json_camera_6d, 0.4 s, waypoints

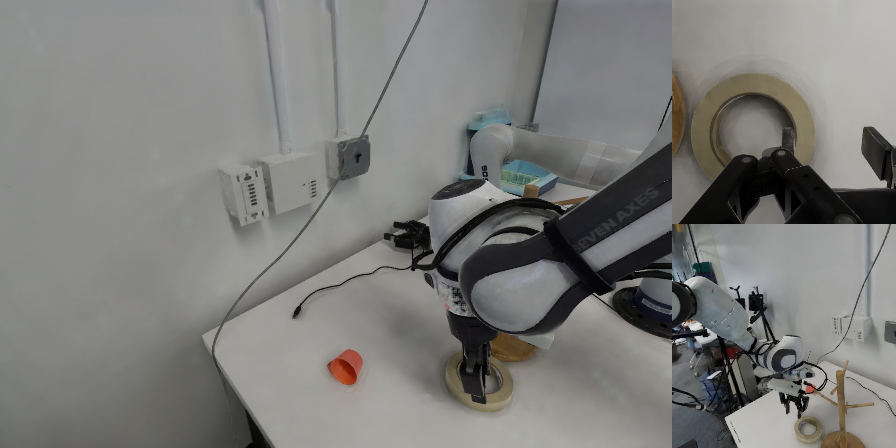R 241 264 547, 24 91 35, -46 42 -78, 54. Camera 574, -5 -89 -46
{"arm": {"position": [0.241, 0.264, 0.547], "rotation": [0.852, -0.027, -0.523, -0.464, 0.423, -0.778], "gripper": 0.054}}

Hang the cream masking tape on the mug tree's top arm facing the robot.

{"arm": {"position": [0.237, 0.275, 0.569], "rotation": [0.862, -0.021, -0.507, -0.450, 0.431, -0.782], "gripper": 0.054}}
